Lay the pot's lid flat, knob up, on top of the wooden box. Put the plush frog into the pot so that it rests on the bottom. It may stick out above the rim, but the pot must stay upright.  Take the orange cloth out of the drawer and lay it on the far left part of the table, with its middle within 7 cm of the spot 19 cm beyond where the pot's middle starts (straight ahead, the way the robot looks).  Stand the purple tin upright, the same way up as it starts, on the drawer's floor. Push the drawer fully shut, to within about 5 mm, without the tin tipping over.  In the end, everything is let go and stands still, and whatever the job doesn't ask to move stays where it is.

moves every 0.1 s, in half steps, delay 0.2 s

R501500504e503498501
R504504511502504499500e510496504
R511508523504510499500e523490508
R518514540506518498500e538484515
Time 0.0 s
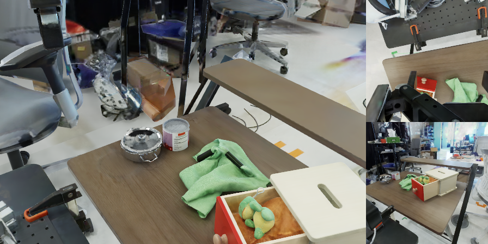C532 R462541359505598482464519591088e366459295

R525520559508524499500e556478523
R531524574510530498500e573474531
R539532588511536500500e587472541
R542540600512544502500e600472551
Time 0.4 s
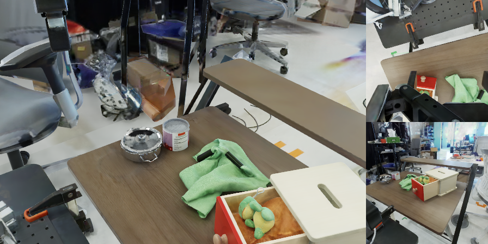C532 R463544363506599484471517594088e369458297

R544548610512548504500e610474560
R545558618512554504500e616480570
R543570625512558504500e619486578
R542580627512560504500e620494586
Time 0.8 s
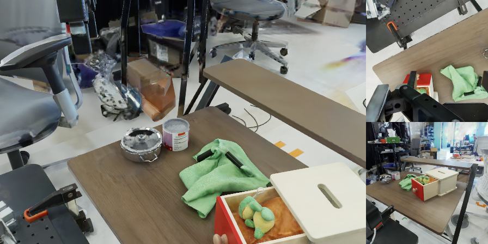C532 R469549376505599489491512599088e381454303

R539590631512562504500e619504595
R535598630510566504500e615514601
R531604627509566505500e611524606
R528612624509568505500e604534611
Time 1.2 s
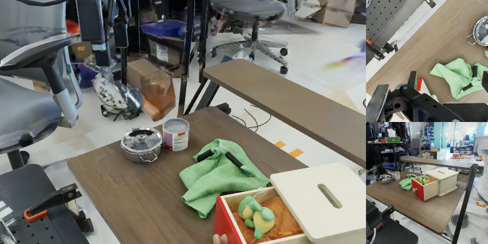C532 R474561394503600494520505598088e397453314

R524618620506566504500e596542612
R519622613506566504500e587550612
R516622606503564503500e578556609
R511622597503562503500e567560605
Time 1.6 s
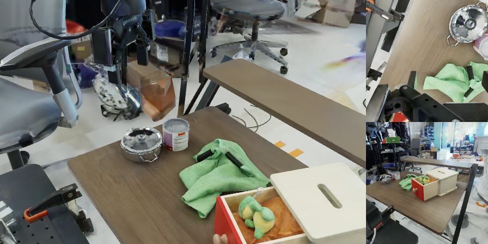C532 R477577410501600497550502586088e410457328

R509616587503558501500e556562598
R507610577503554501500e547562591
R504602565503548501500e537560582
R502590555502542499500e528554571
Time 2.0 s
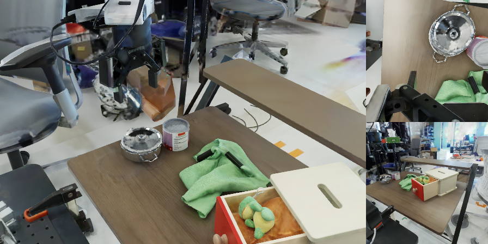C532 R477595423500600499573501568088e420465342

R503574546502536499500e521548558
R501558536502528499500e516538545
R504538526500520500500e511528532
R505520517500514500500e506518519
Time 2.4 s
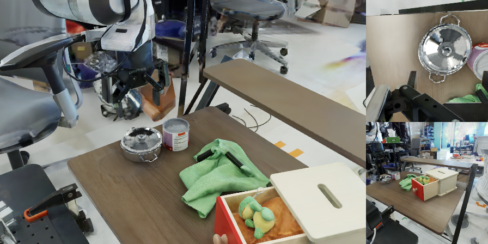C532 R476609430500600499585500553088e424472351

R506508510500510500500
R505502507502506499500
R504502505
R501502504
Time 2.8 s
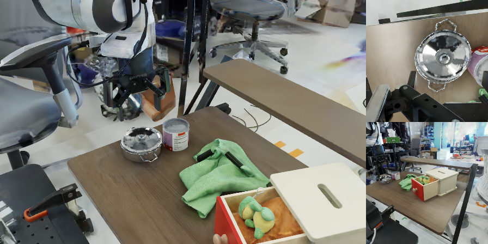C532 R476612433500600499588500548088e425474354

R501502502
R499502503
R501502502
hold
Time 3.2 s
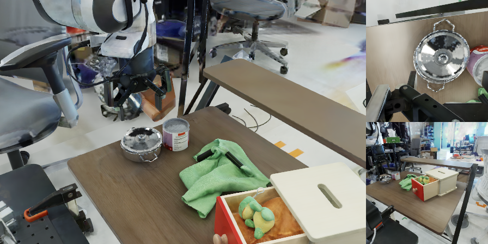C532 R477612433500600500588500547088e425474354

hold
hold
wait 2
R499522503500500500460
R497542503500500500460
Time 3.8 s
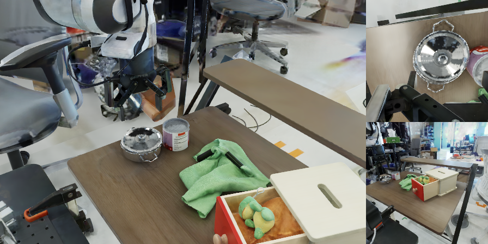C532 R477612433500600500589500547088e425475355

R497560503499500503460
R497570503499500503465
R500564504500500500475
R500554506500500500485
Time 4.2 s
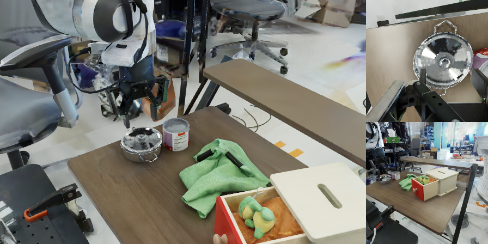C532 R476617433500600500589500547059e426477357

R502534506500500500495
R502516506
R501502504
R501496502
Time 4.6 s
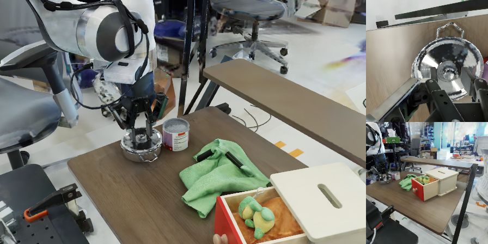C532 R476626433500600500589500547039e429482360

hold
R497498499
R497498499500500500460
R497498499500500500460
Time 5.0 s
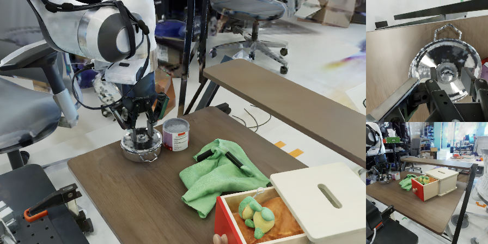C532 R477626434500600500589500546039e429482361

R497498499500500500464
R497498499500500500474
R497466499500500500482
R497432499500500500482
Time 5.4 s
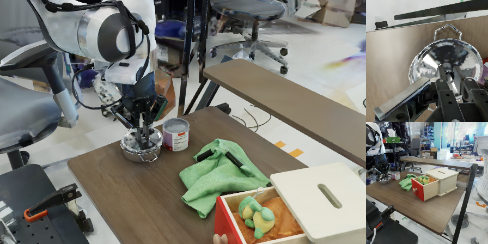C532 R477626434500600500589500546017e429482361

R497406497500500500482
R494390490
R490414485
R487446479495500504490
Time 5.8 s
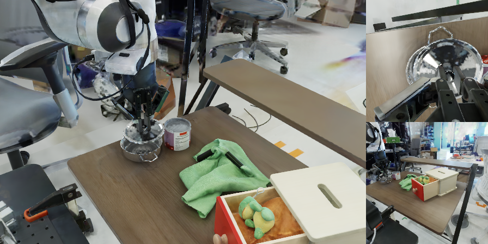C532 R478619436501600502589498546017e427479359

R484478476495500504490
R485496478495500504490
R486500480495500504490
R489498483
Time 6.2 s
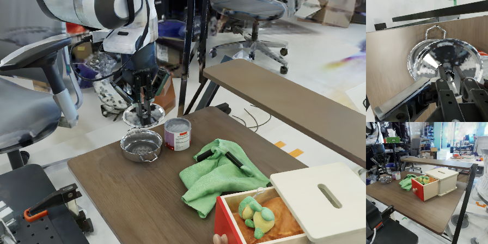C532 R478610436501600502589498546017e425475355

R491494488
R494492491
R496492495
R497494497
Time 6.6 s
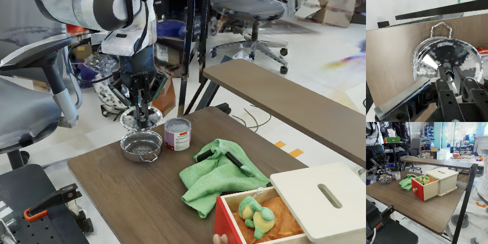C532 R477611434500600500589500546017e425475355

hold
hold
hold
hold
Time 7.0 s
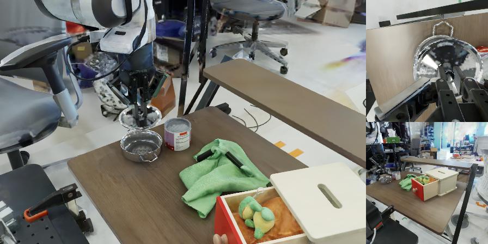C532 R476610433500600500589500546017e425474354

hold
R503502501
R503502501
R503502501
R503502503
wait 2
R525498497e509504501
R585490477e531512492
R674478440e563520479
R761466388e595532462
R716476405e581532470
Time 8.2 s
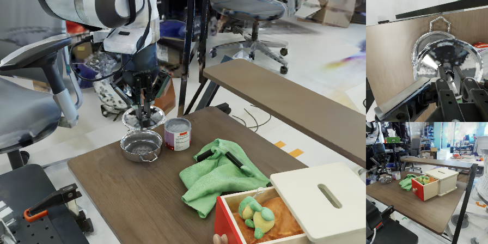C532 R481609431500600500589500545017e427474352

R747474368e594542460
R756472327e602550447
R692480372499494503490e578544463
R705476328e584548447
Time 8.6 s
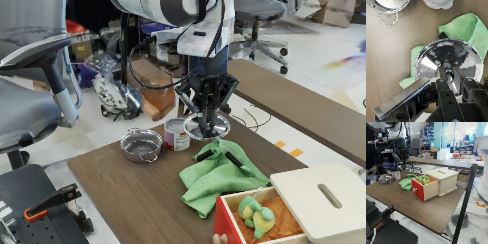C532 R518602411501600500590499544017e438476345

R692474307499494503490e581550440
R679474300498494501490e576550436
R638482338e561544448
R583496411e541536473
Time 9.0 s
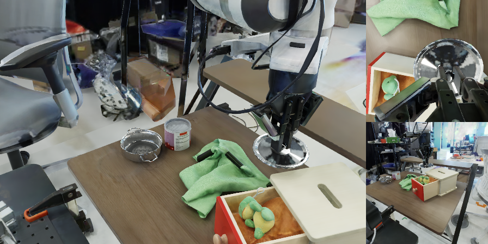C532 R548596381500600500590500544017e449480335

R536506482501494502490
R511512522501494502490
R503512529499494503490
R505510517
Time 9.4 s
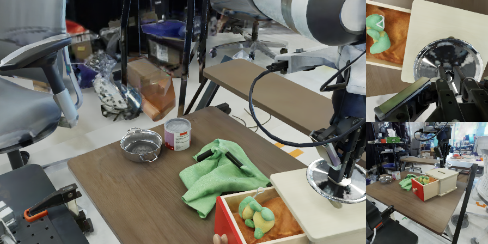C532 R561594362500600500590499544017e455483328

R507510508
R510508503
R508506499
R505504496
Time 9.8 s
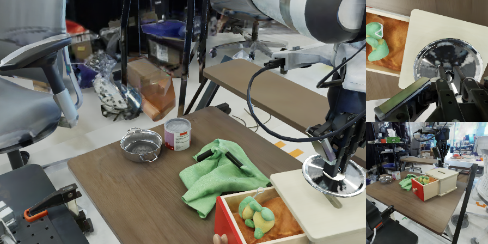C532 R561594365499600501589500546017e455485329

R502500495
hold
hold
hold
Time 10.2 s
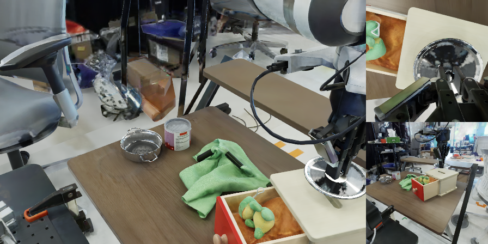C532 R562595365499600500589501546017e456486329

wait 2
R497516499
R500534500
R500546500
R503552501
R505548502
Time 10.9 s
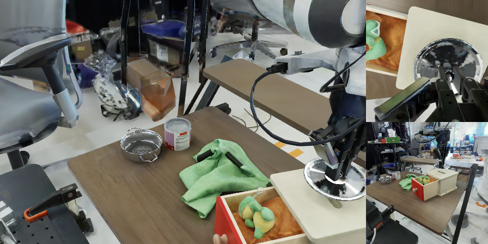C532 R562597365499600499589502546017e457487330

R510542504502498495490
R512530504502498493490
R512518504503498492490
R512510504503500492490
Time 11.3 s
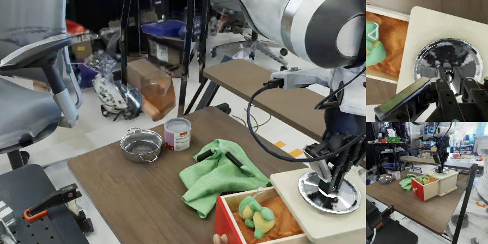C532 R561603364497600499588504547017e458489330

R512506504502500495490
R510504503502500495527
R510506503502500495527
R508506503502500495526
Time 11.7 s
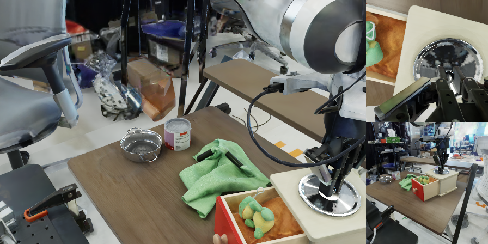C532 R561604365497600499588503547017e459490330

R503506501501500497517
R481476495502500499508
R461444490
R433444484
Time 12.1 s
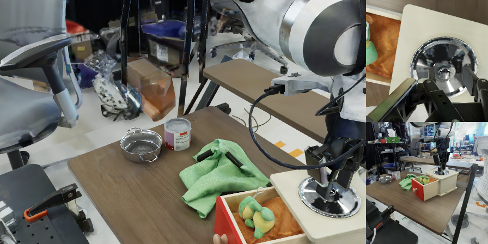C532 R562605365500600500588500547043e458489330

R409452476
R395468473
R386482474
R390488477
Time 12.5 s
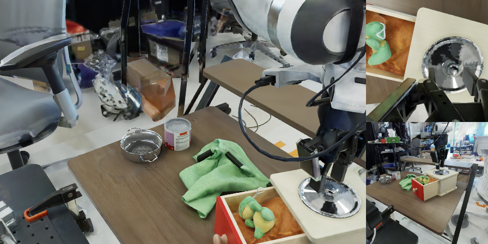C532 R557600363500600500588500547043e454483329

R399488480
R414486483
R431484489
R443482492
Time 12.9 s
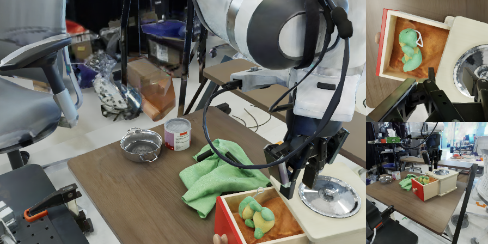C532 R545600360499600500588501547043e447475327

R453484495
R457484495
R462486498
R464486497
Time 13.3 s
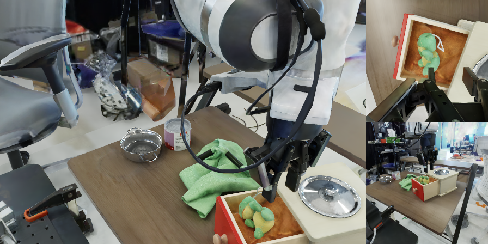C532 R538600358499600500588501548043e443471325

R465486499
R468486500
R472484500
R479484502
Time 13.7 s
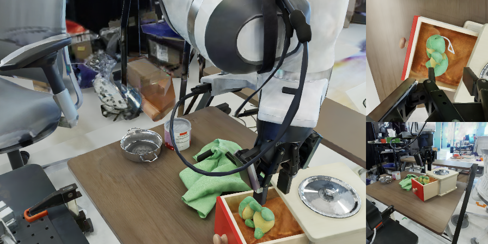C532 R535600357499600500588501548043e441470324

R484484504
R487486505
R487486505
R489488504
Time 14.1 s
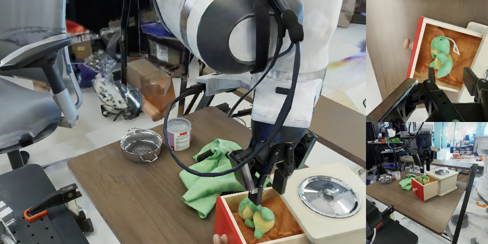C532 R533599356499600500588501548043e439468324

R489488504
R493490503
R496494501
hold
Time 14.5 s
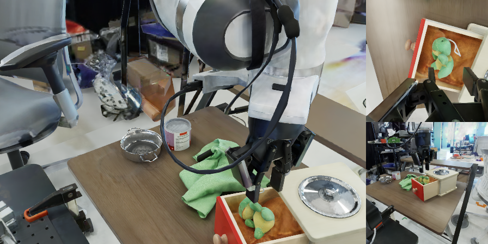C532 R532598357500600500588500548043e438468324

hold
hold
hold
hold
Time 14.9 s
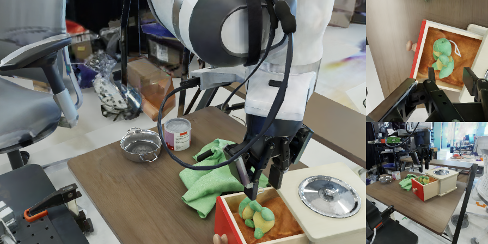C532 R531597357500600500588500547043e437467324

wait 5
R503528503
R503554507
R505576507
R505588507
R506582504
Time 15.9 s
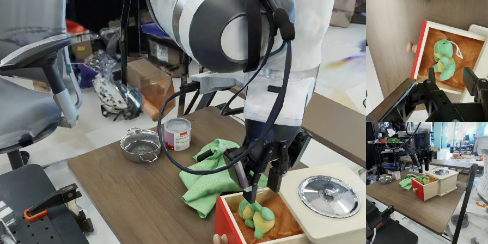C532 R531601357499600500588500547043e439468324

R506572504
R508544503
R510522504
R510506504
